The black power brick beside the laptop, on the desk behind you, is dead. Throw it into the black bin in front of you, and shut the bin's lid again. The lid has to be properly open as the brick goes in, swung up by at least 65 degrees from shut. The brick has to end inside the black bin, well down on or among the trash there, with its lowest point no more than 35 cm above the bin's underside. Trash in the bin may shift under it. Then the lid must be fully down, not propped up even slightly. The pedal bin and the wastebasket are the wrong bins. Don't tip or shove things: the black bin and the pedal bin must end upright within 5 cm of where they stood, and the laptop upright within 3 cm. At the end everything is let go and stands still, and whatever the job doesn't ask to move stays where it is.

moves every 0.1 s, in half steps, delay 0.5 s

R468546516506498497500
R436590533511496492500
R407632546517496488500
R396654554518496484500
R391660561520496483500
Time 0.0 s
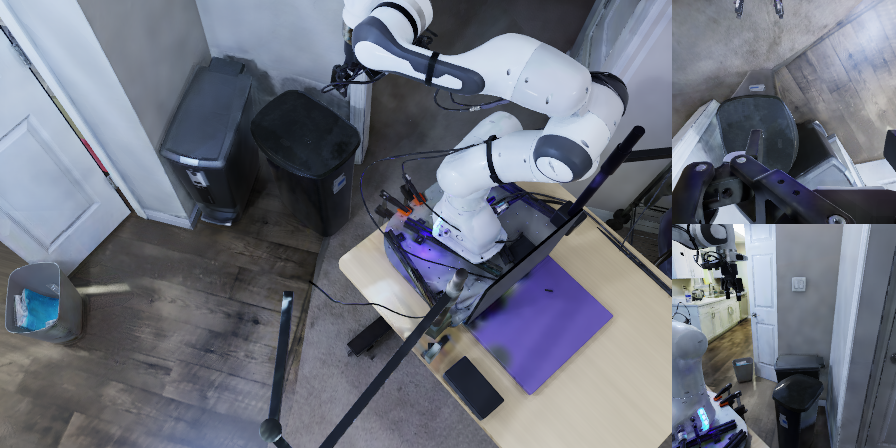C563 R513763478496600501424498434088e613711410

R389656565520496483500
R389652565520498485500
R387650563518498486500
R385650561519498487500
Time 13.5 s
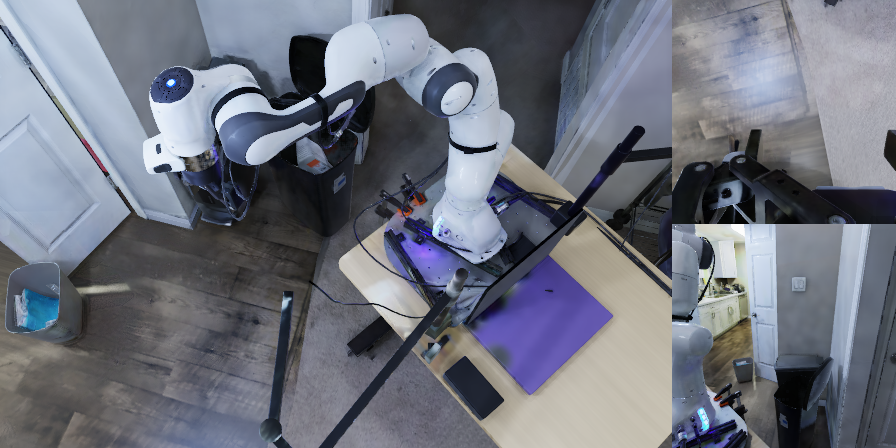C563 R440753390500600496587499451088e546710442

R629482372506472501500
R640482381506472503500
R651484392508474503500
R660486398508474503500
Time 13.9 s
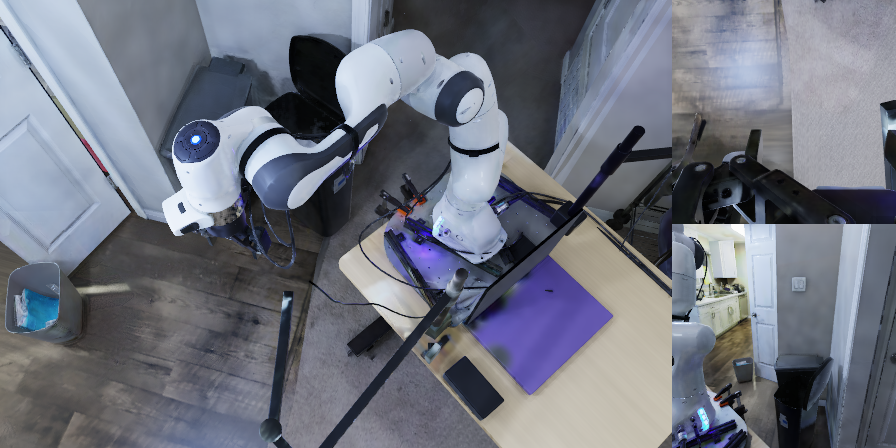C563 R454750363500600497595499469088e547710434

R667488402508474503500
R667488404508474503500
R667490404508474503500
R665490402506476503500
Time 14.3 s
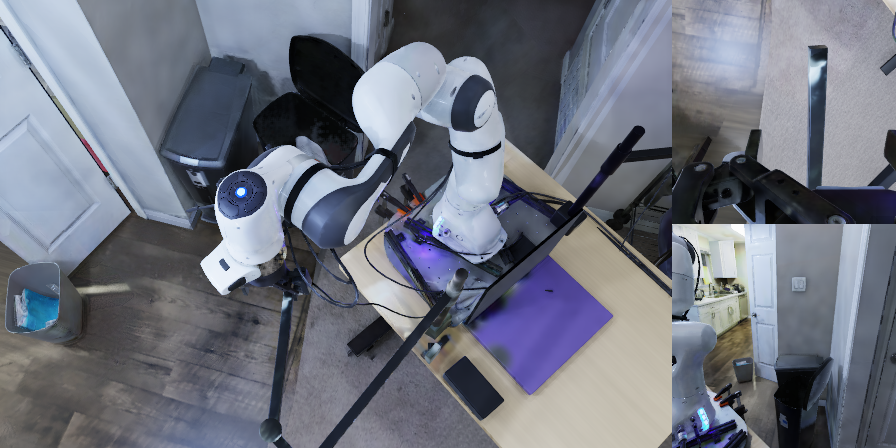C563 R474747339501600496599498489088e550709428

R609492437506486503500
R553494471506496503500
R506494499506504501500
R483494508504508501500
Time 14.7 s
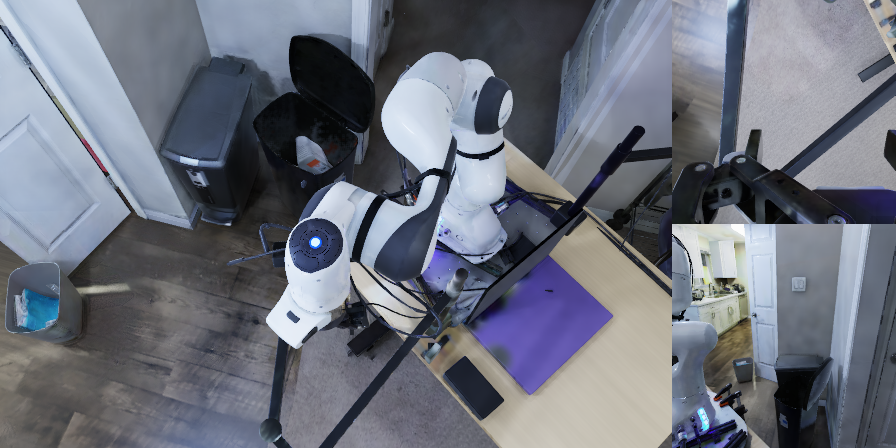C563 R500745321501600497600499508088e556708423

R481494509504508499500
R483496508504508501500
R491496505504508501500
R498496502502506502500
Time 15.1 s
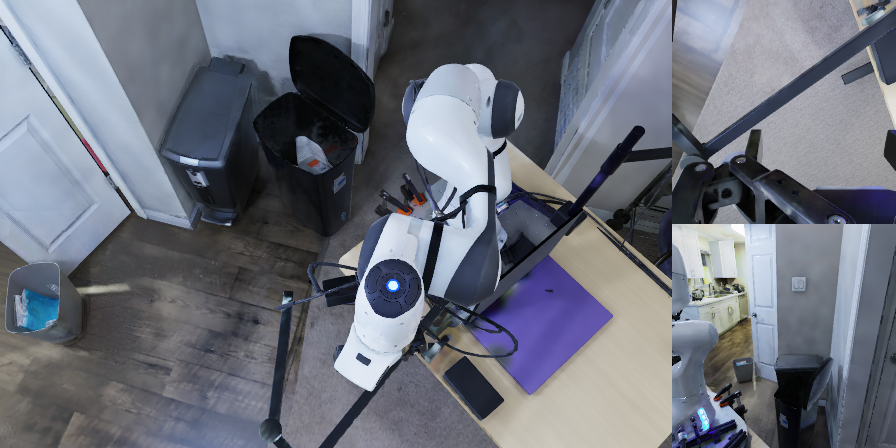C563 R519745309500600498598500520088e559708419

R504498499
R504498499
hold
hold
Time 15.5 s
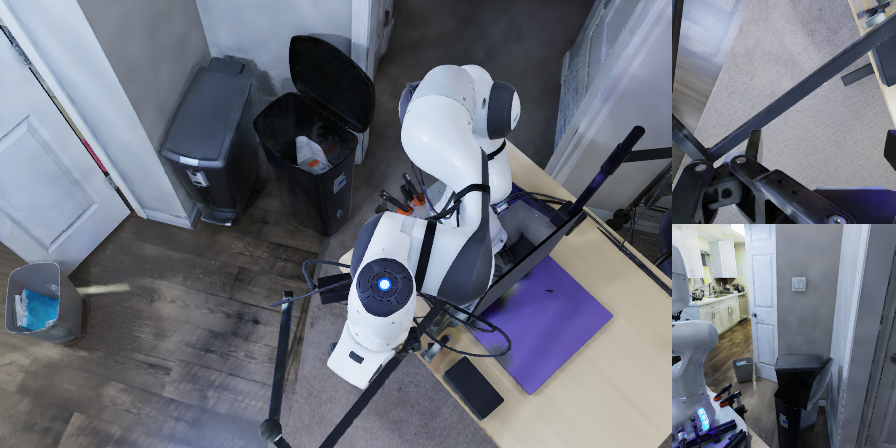C563 R517744311501600499598499518088e558708418

hold
hold
hold
hold
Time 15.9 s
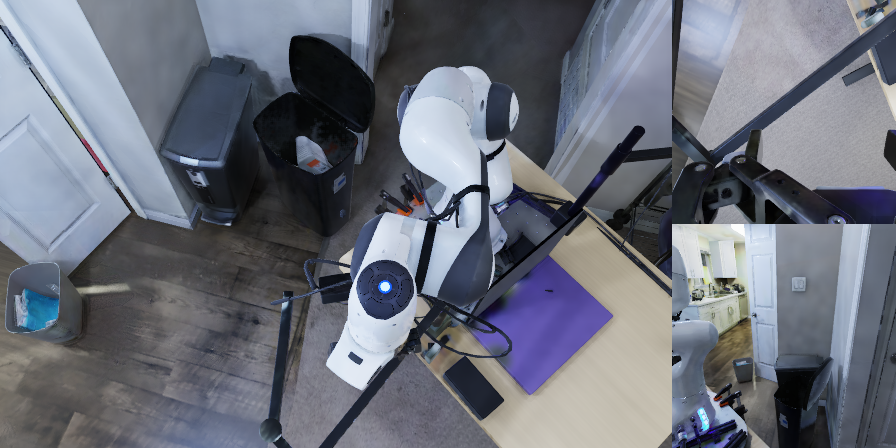C563 R517744310501600499599499516088e557709417

hold
R504504499e504498499
R513518490502496502500e505500495
R529542476504492501500e509500489
R549572459506488501500e514502480
R569602445508484501500e519502473
R588630434508482501500e524502469
R604650434508478501500e530502468
R621666440508478501500e536502467
R633678450508478501500e542500466
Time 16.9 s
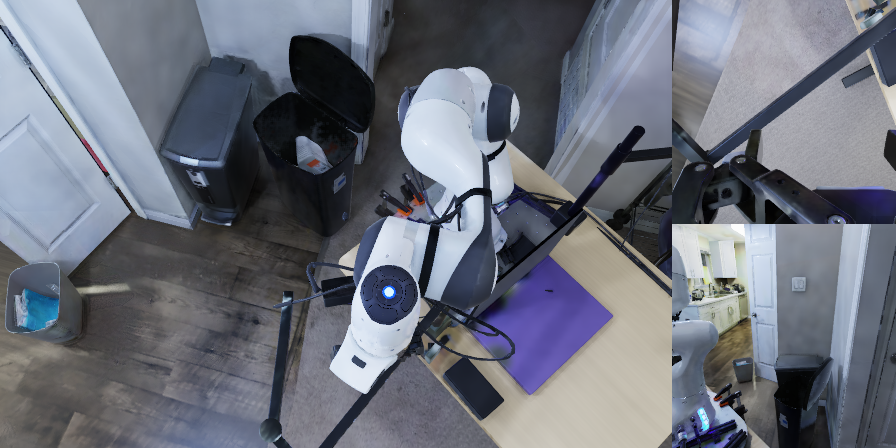C563 R519746309501600501598499518088e558709416

R641686466508478501500e548500467
R645692483508478501500e555498471
R644692503508478501500e559496476
R640686524508480501500e564494482
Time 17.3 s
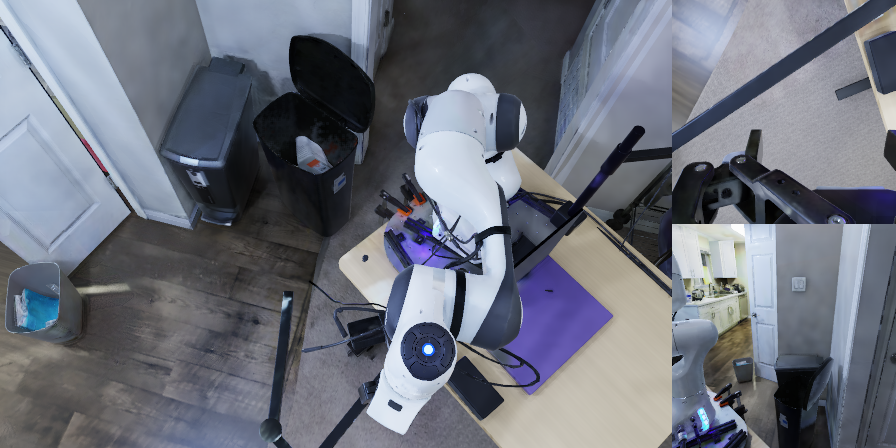C563 R531763300499600506596500527088e561710411

R633678543506480501500e567492487
R625666558506482501500e568490495
R612652572504484503500e567488503
R601636582502486502500e564486510
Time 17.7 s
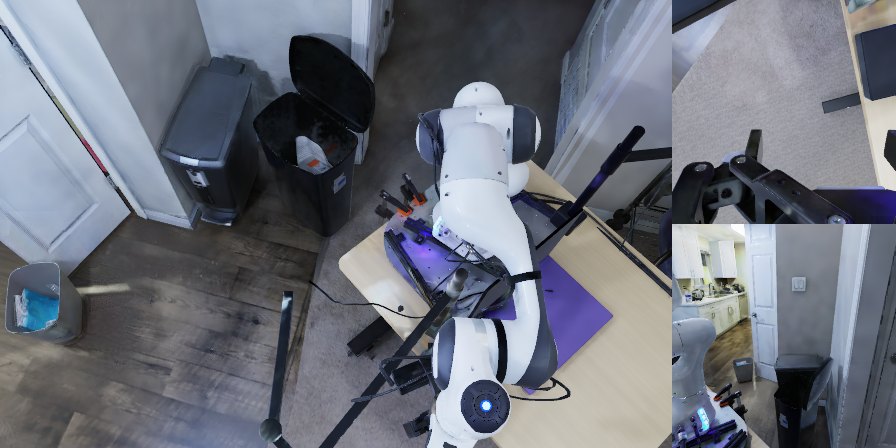C563 R552790293496599512592499540088e567711405

R588622585500486502500e559486517
R576606589500488500500e553484519
R564592586500492500500e547486522
R553578582498494500500e539486523
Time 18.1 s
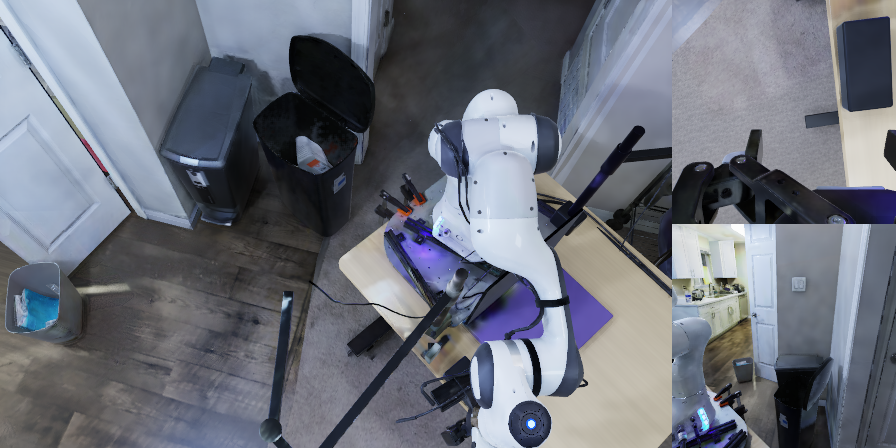C563 R572817297492598516586498551088e575712400

R544562571498496498500e531488522
R534548562498498498500e523488521
R526532547e514490518
R519520534e508492515
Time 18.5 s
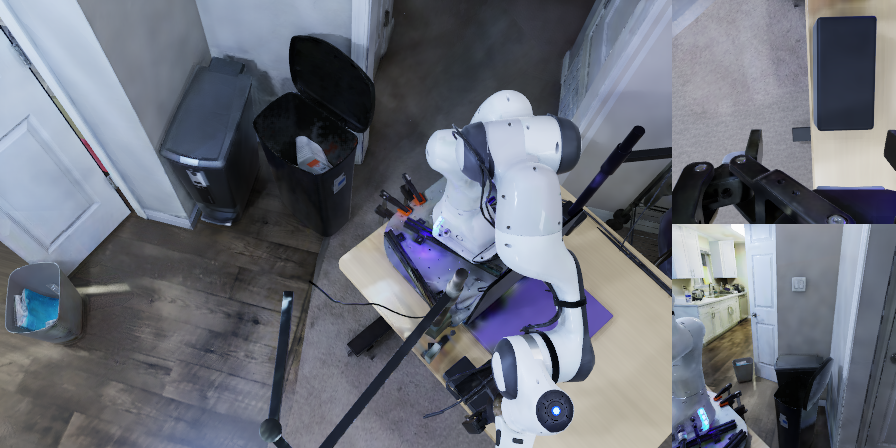C563 R584835306488598518581500558088e584711399

R513512524
R511510521499502494500
R513510519499502494500
R514510518
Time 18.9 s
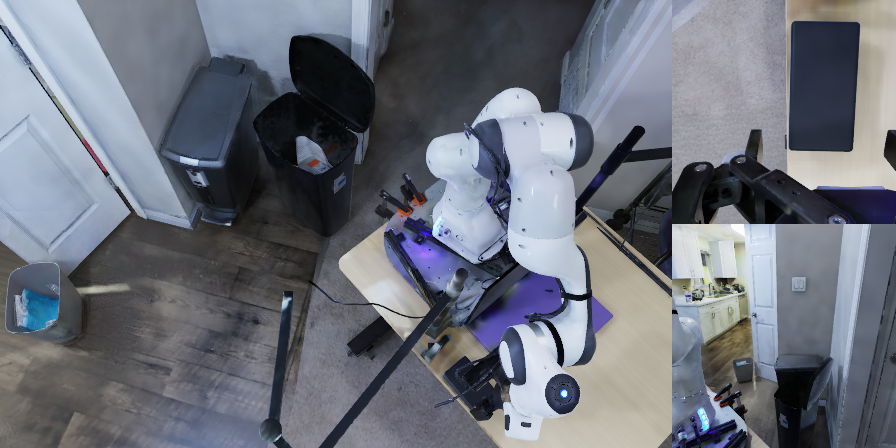C563 R590844314485597517579501561088e589711400

R512510517
R508506511
R505502505
hold
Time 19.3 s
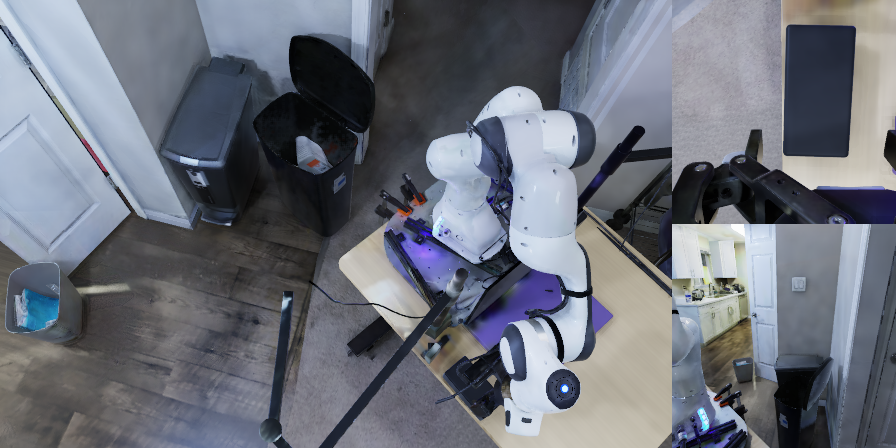C563 R590844315485597517579501561088e590710401

hold
hold
hold
hold
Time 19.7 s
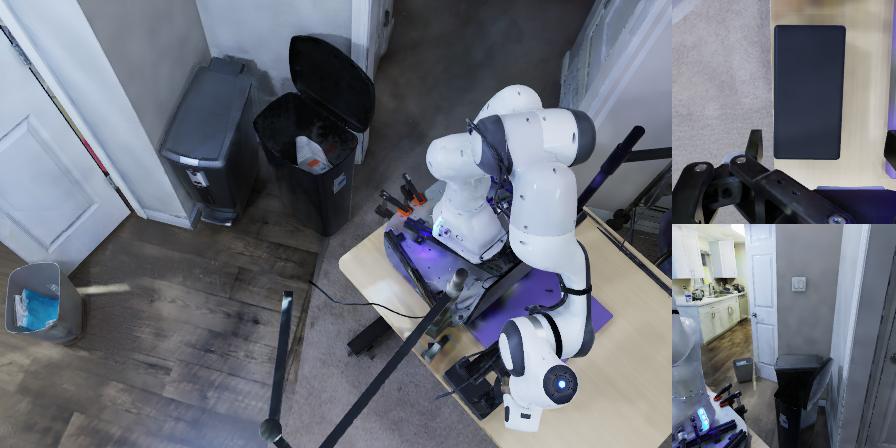C563 R591846318487598517580500560088e590710402

hold
R495534505
R489568509
R484600516
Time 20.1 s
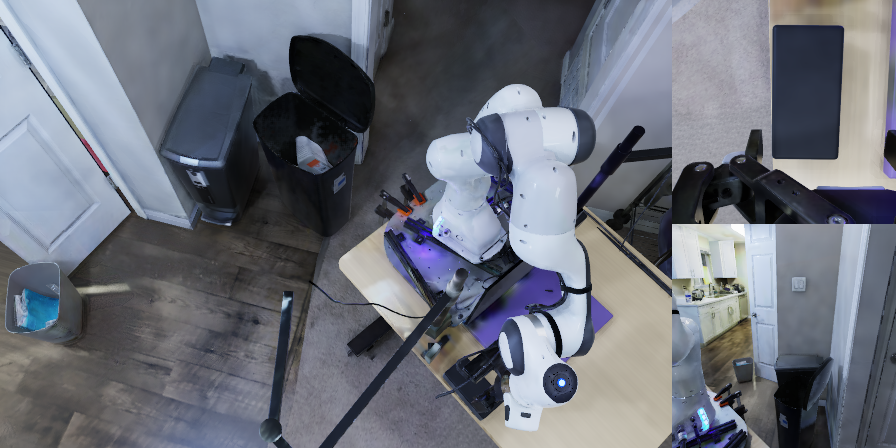C563 R592846318488598516579500561088e590710402

R478622519
R476622515
R477614511
R480594505e486544441
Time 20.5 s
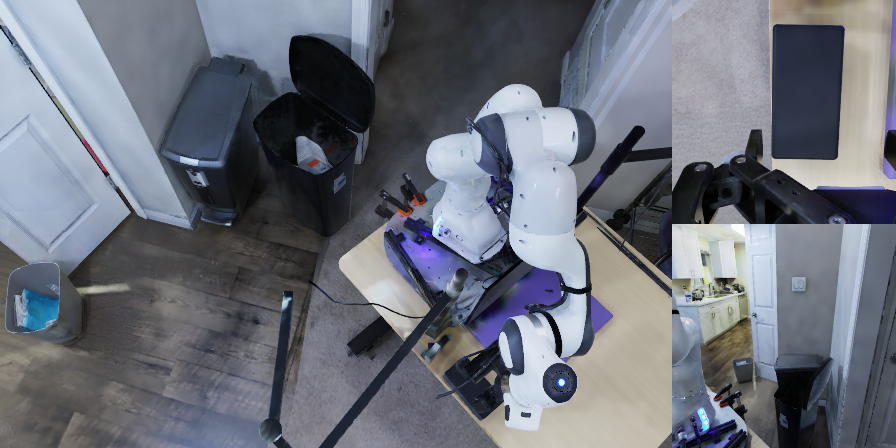C563 R592846318488598516579500561088e590710401

R482578502e485540449
R486554498
R489536495
R495522493499502504460
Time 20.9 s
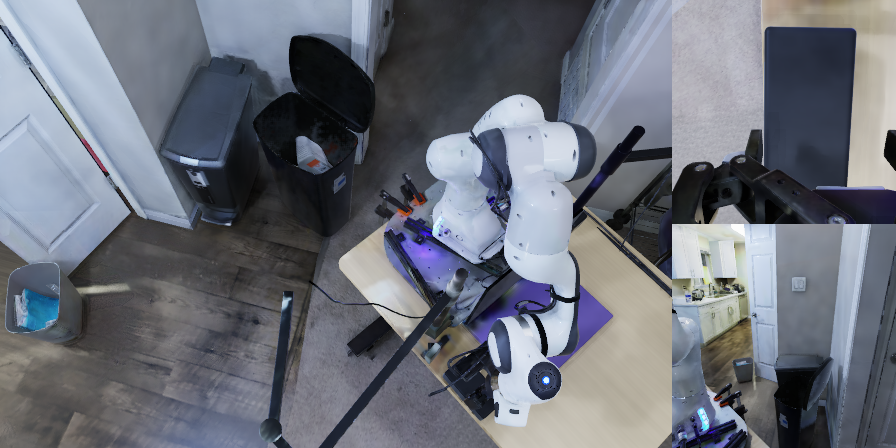C563 R590861322489598516579499561088e590714396

R499514492499502504460
R499512492499502504460
R499512494501502504460
R499512494501502504460
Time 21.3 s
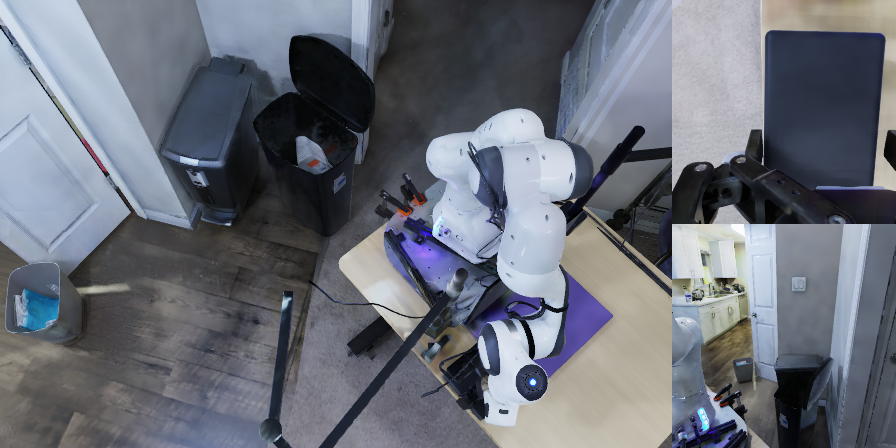C563 R588871323489598517579498561088e589718390

R499512494501504504460
R499512496
R499512496
R499512496
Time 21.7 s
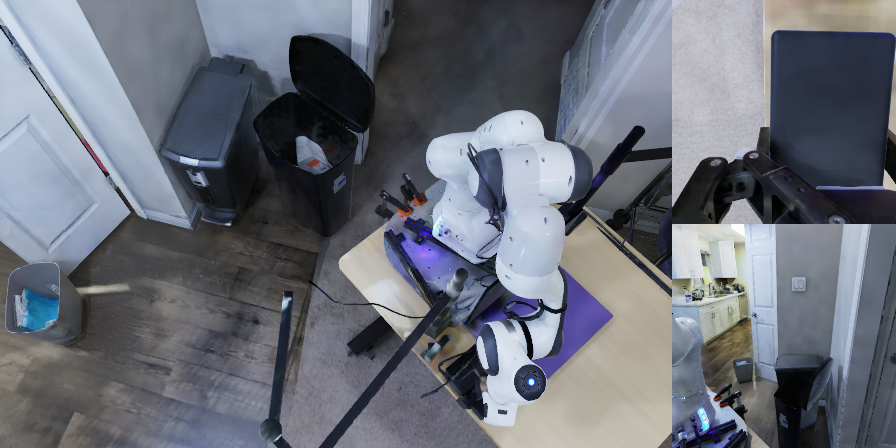C563 R588872323489598516579499562076e589719389

R499512496
R499512496
R499512496
R499512496
R499512496
R499512496
R499512496
R499512496
R499512496
R499512496
R499512496
R499512496
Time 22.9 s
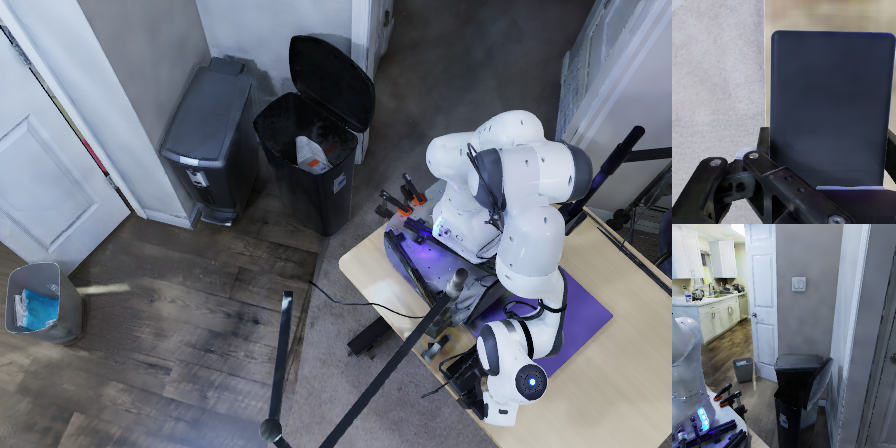C563 R588872323488598516579499562076e589719389

R499512496
R499512496
R501482490
R502450484
R505400477
R504352471
R506306469
R507278473
R509268479
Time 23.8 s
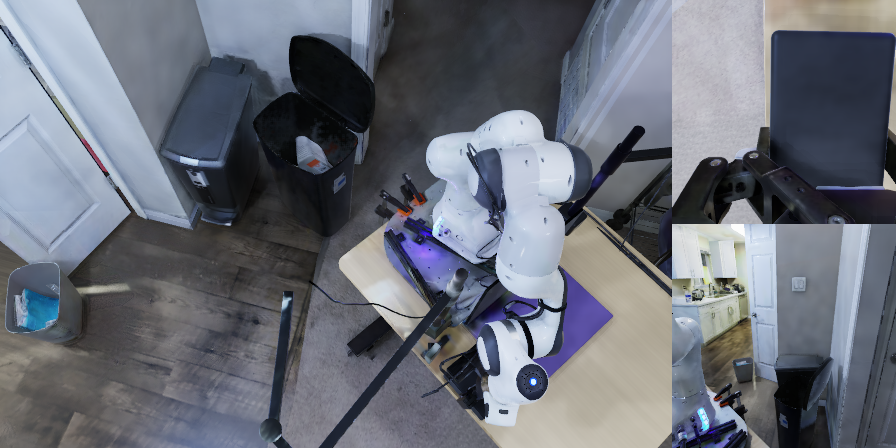C563 R588872323488598516579500561076e589718390

R510268485
R508274487499498494490
R506280487499498494490
R498284488497500492490
